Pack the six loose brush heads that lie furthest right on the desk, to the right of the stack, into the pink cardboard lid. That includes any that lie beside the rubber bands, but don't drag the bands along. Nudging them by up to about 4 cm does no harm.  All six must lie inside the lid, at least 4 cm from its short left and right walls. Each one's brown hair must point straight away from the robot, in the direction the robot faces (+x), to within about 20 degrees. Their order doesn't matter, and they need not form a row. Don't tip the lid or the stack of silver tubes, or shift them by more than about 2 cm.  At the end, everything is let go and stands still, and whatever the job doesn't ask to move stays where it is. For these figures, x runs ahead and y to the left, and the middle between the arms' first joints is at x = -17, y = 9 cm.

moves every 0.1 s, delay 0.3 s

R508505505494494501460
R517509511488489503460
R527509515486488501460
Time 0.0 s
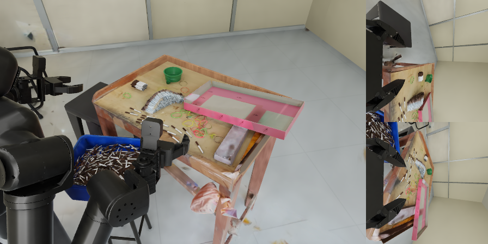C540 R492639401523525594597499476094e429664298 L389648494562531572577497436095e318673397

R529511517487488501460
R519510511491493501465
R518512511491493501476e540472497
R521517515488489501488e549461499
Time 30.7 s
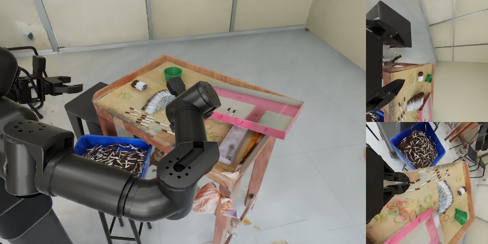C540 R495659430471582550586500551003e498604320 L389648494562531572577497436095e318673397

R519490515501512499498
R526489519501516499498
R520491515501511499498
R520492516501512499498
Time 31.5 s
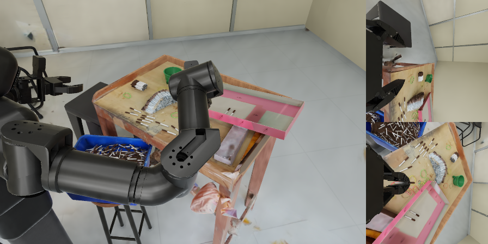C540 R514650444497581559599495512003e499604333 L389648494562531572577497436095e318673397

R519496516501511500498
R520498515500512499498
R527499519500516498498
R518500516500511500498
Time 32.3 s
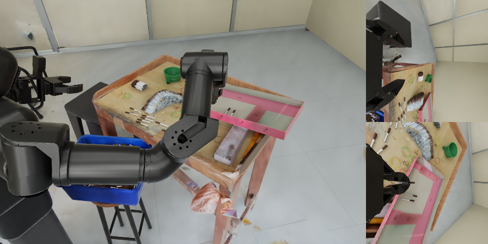C540 R531648457521579557597491478003e496607351 L389648494562531572577497436095e318673397

R516515509500514499498e493504515
R510519508499512499498
R505516505500508500498
R502515503500504501498
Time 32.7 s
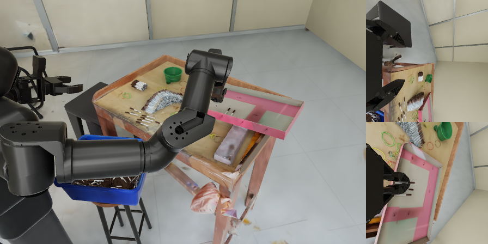C540 R541652463535579551589489457003e493609361 L389648494562531572577497436095e318673397

R503513501499503500498
R501511501
R500510500
R500509500
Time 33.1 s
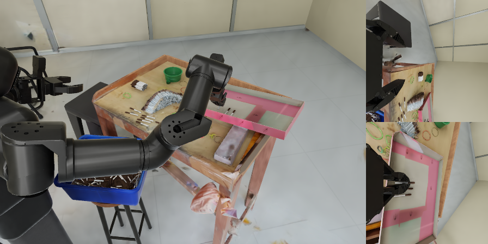C540 R543657465539578548585488449003e491611365 L389648494562531572577497436095e318673397

R500507500
R500506500e502498497
R500507500e502498496
R503507497
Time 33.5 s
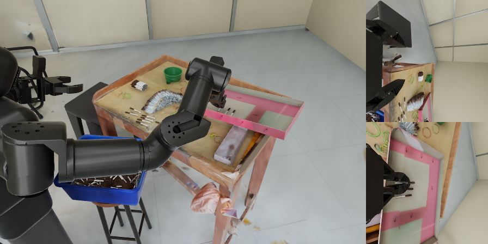C540 R543660465540578548585488449003e490612365 L389648494562531572577497436095e318673397

R501506497
R500504498500500500516
R500502499500500500516
R500501499500500500512
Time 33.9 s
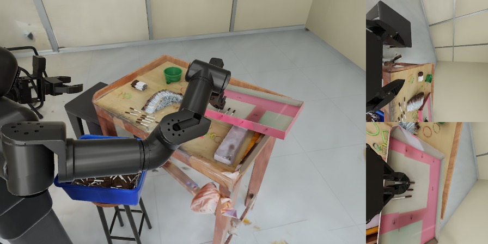C540 R543662465539579548585488449003e491612364 L389648494562531572577497436095e318673397

R500501499500500500505
hold
hold
hold
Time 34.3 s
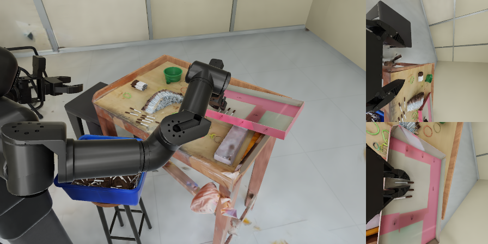C540 R543662465539578548585488449017e491612364 L389648494562531572577497436095e318673397

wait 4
R498489500500497500500
R496478499500494500500
R489472494500488500505
R480475490500482501505
R474484486499480501500
R470493484499481501500
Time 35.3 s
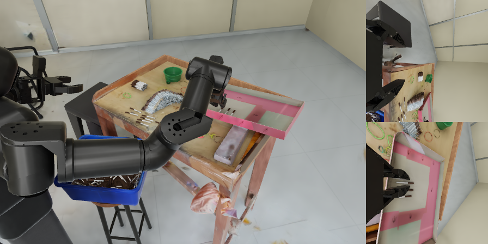C540 R540657464535579551589490455018e492610362 L389648494562531572577497436095e318673397

R481499490499489500500
R482503490499489499500
R471505487499483501500
R482505489499489500500
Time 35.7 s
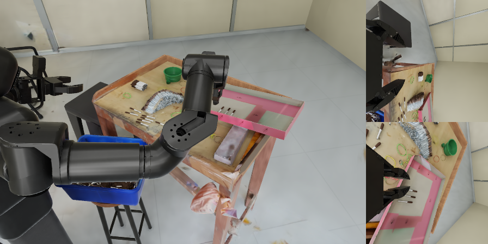C540 R530651459519579558598492479022e497606351 L389648494562531572577497436095e318673397

R482506490499488500500
R472508487499483501500
R482507489499489500500
R481508490499488501500
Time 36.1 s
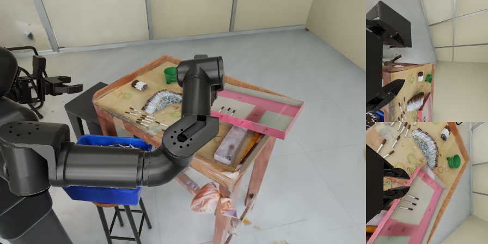C540 R521652455507580560600493498022e498605344 L389648494562531572577497436095e318673397

R474511486498483502500
R483509489498489500500
R482509491499489500500
R478510489499486501500
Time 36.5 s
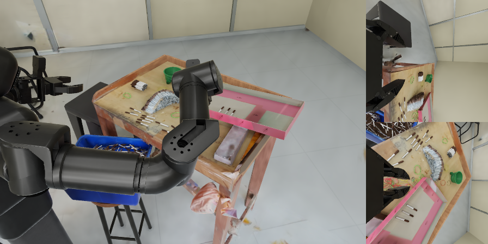C540 R512655451492580559598495519022e499604338 L389648494562531572577497436095e318673397

R483511489498489501500
R486511491499488500500
R486510492499487500500
R488511492498489501500
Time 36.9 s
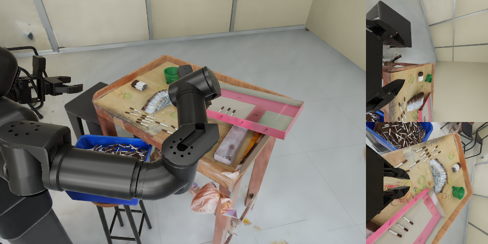C540 R503658446481581556593497536022e499604333 L389648494562531572577497436095e318673397

R494506496499494501500
R497505496499492500500
R496506496498489500500
R496506497498490500500
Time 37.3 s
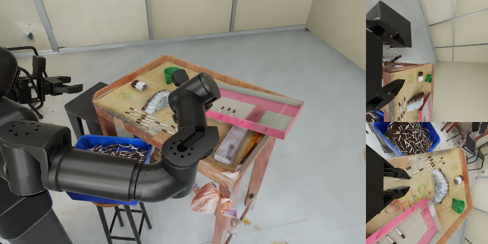C540 R498661444471581551586498551022e499604332 L389648494562531572577497436095e318673397

R497504499499493500500
R498504499500496500500
R497505499500496500500
R496506497499496500500
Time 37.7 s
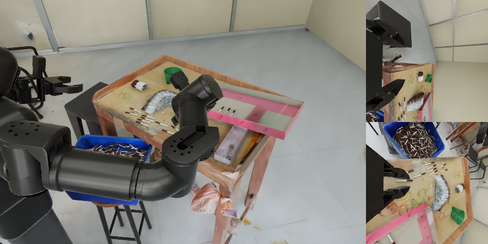C540 R496663442465582545578499562022e499605333 L389648494562531572577497436095e318673397

R497506497499496500500
R498505499
R500504500
R499502500
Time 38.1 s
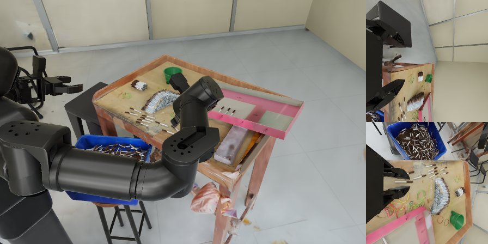C540 R495664442462582543574499567022e499605333 L389648494562531572577497436095e318673397

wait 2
R500507500499502500493
R500512500499504500493
R498513500499502501495
R498512500499501501500
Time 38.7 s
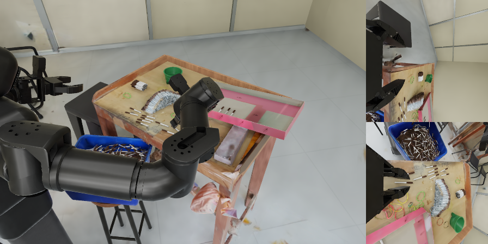C540 R495665442462582543574499568022e499605333 L389648494562531572577497436095e318673397

R500509500
R500506499
R500502500500500500484
R500501500500500500484
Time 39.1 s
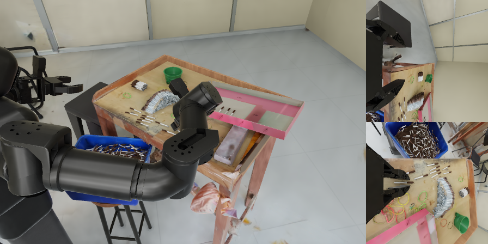C540 R494670442463582543576500565016e499607333 L389648494562531572577497436095e318673397

R501502500500500500491
hold
hold
hold
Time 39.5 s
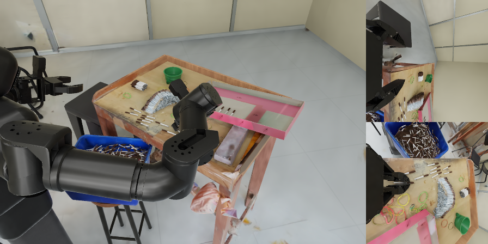C540 R494670442462582543576500565003e499607333 L389648494562531572577497436095e318673397

R500495499
R500489499
R500477500
R501468501
R501477502
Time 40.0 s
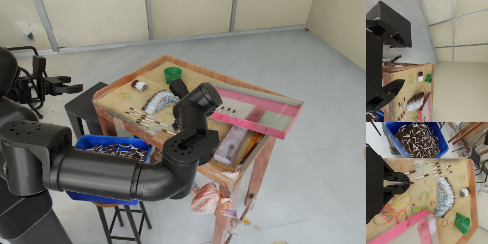C540 R494670441463582543576501565003e499607333 L389648494562531572577497436095e318673397

R500490502
R500497500
R500497500
R500498500
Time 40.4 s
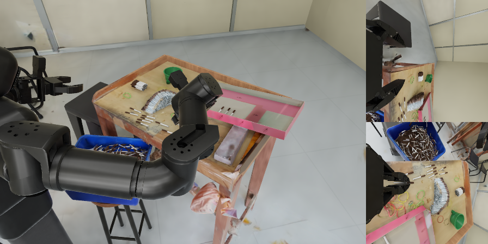C540 R495662442463582543576500565003e499604333 L389648494562531572577497436095e318673397

R500498500
R500498500
R500498500
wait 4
R506492505501509500498
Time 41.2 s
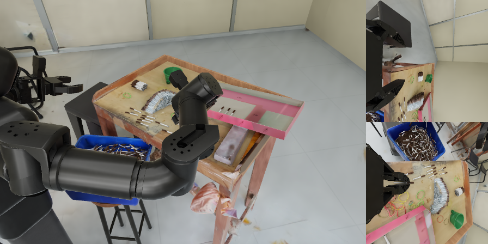C540 R495662442463582543576500565003e499604333 L389648494562531572577497436095e318673397

R513485509502517499498
R520481513502519498498
R523482516502519498498
R525484519502519498498
R526487519501519499498
R527489519501519499498
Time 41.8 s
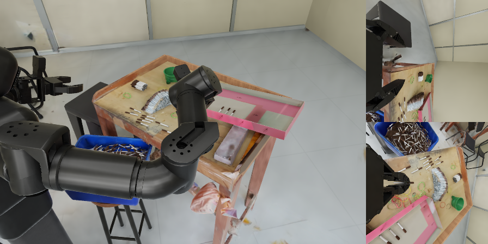C540 R502655446477582553591497542003e499603335 L389648494562531572577497436095e318673397

R527490519501520498498
R527492519501520498498
R526494519501519499498
R527498518501519499498
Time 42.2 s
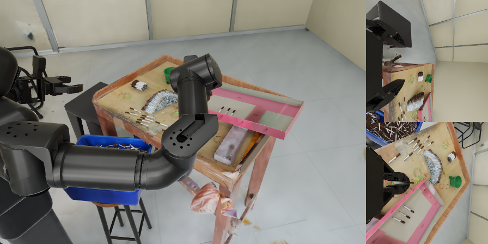C540 R512651453494581558598495518003e499603342 L389648494562531572577497436095e318673397

R528500518501519499498
R526506518500520500498
R526510518500520500498
R520518514500518500498
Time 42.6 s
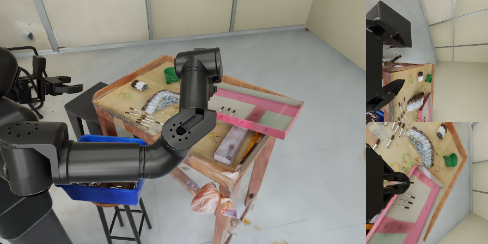C540 R524648461514580559599491489003e496605353 L389648494562531572577497436095e318673397

R514521509500516499498
R508519506500512500498
R504517504500509501498
R503515502499508500498
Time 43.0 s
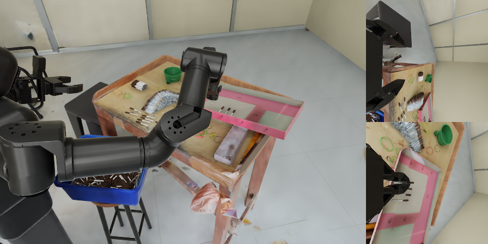C540 R535652467532579553592488462003e492608364 L389648494562531572577497436095e318673397

R500515502499506500498
R499509502
R500508500
R500508500e502498497
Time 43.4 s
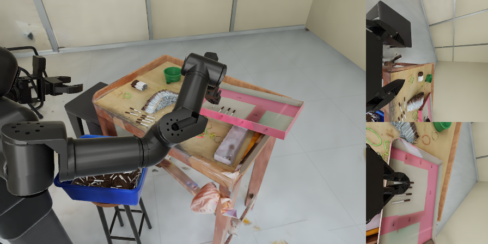C540 R537658469539579548586488450003e489612368 L389648494562531572577497436095e318673397

R500510500e502498497
R503507497
R501506498
R501507499
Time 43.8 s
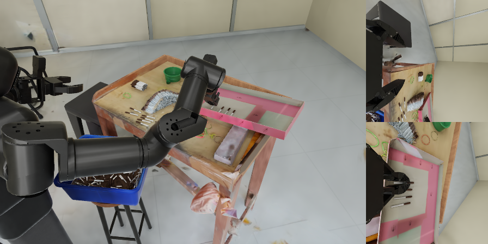C540 R537660470539579548585489449003e488613368 L389648494562531572577497436095e318673397

R500508499
R500507499
R500505499499500500516
R500503499499500500516
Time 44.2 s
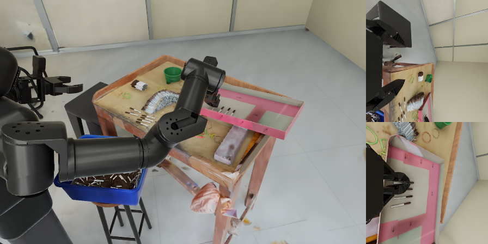C540 R537662469539579548585489449003e489613368 L389648494562531572577497436095e318673397

R500502499500500499512
R500502499500500499505
R500502499
hold
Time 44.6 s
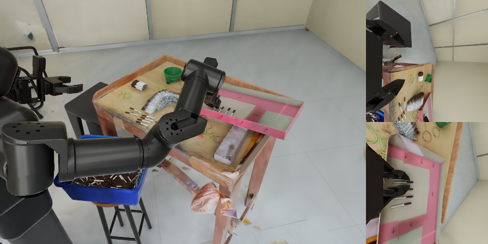C540 R537663469539579548585488449015e489614368 L389648494562531572577497436095e318673397

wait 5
R498491499500497501500
R497481498500494501500
R494475495500488500505
R488477492500482500505
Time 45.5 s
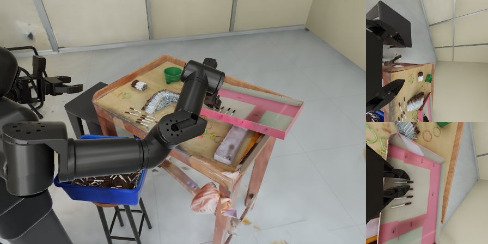C540 R537663469539579548586488450018e489614367 L389648494562531572577497436095e318673397

R484483488500481500500
R481488485499481500500
R478495484499480500500
R478497484499481500500
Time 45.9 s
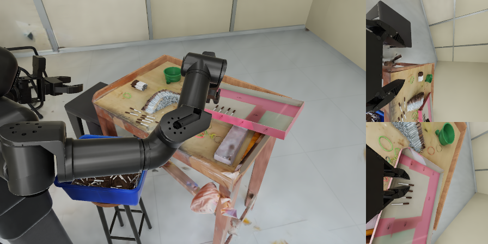C540 R532655467527579555594491468021e493608361 L389648494562531572577497436095e318673397

R477501484499481501500
R477502485499480501500
R478504483499480500500
R477505484499481500500
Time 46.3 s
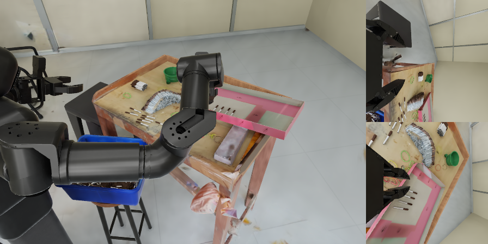C540 R523652461508580560600493496022e497605350 L389648494562531572577497436095e318673397

R477507483499481501500
R477507484499480501500
R478508483498481500500
R477509484498481500500
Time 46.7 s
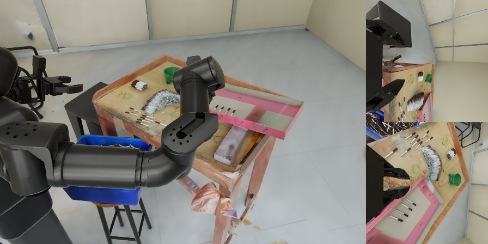C540 R513653455489580559597494525022e499602341 L389648494562531572577497436095e318673397

R478509484499480501500
R479510484498481501500
R479512483498481500500
R480512485498482500500
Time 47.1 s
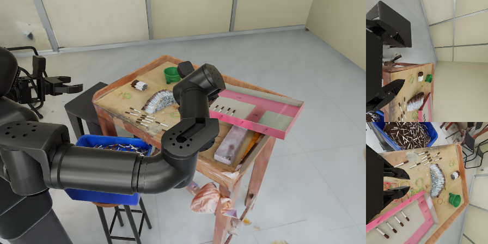C540 R501656448469581551583496556022e499602336 L389648494562531572577497436095e318673397

R489509490498490501500
R491508492499490501500
R489508492499487500500
R490509492498488500500
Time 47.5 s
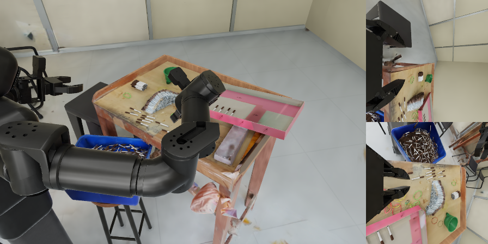C540 R494659442459581541568498573022e499603334 L389648494562531572577497436095e318673397

R492507494499488500500e499509507
R494507495499489500500e499510508
R495505497499491501500
R498503499499494500500
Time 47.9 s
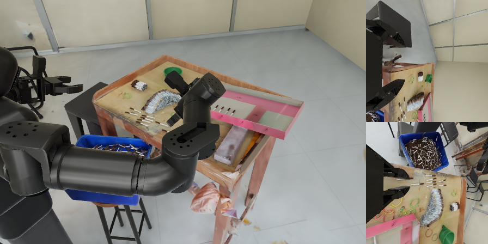C540 R489662439452582531552499585022e499605336 L389648494562531572577497436095e318673397

R499503499
R497504498
R496505497
R497506496
